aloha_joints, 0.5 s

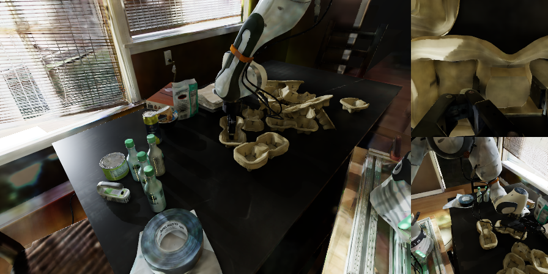R joints -8 42 -5 -116 9 158 -52, 562 -146 25, 0 0 -100, -54 84 0, 60. Camera 199 506 540, 50 -64 -58, -80 -59 -4
[-0.145, 0.726, -0.094, -2.029, 0.164, 2.749, -0.916, 0.68]

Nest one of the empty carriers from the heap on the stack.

[-0.134, 0.528, -0.114, -2.113, 0.124, 2.626, -0.890, 0.22]
